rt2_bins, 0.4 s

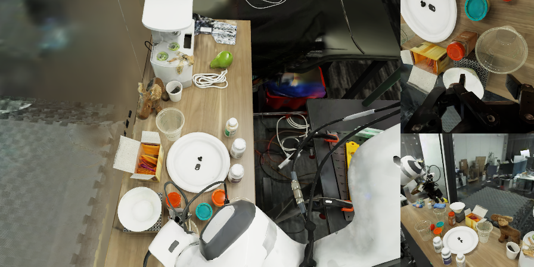R 644 254 175, 33 -36 -87, -11 91 -41, 61. Camera 571 318 854, 3 -45 -89, -100 -7 0

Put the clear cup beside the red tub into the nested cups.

0 91 116 125 148 146 130 63
